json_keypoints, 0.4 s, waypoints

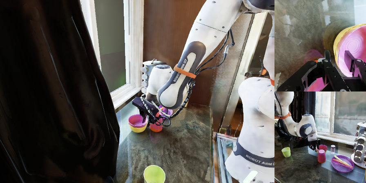R 461 -43 74, 21 -5 -98, 95 -22 22, 32. Camera 234 544 534, 40 -83 -39, -90 -44 0
{"arm": {"points": [435.9, -37.7, 191.4, 436.7, -37.3, 68.7, 486.0, -49.0, 79.9]}}

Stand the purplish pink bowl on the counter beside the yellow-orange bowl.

{"arm": {"points": [440.9, -42.2, 183.1, 456.3, -46.2, 63.7, 475.4, -50.4, 68.0]}}
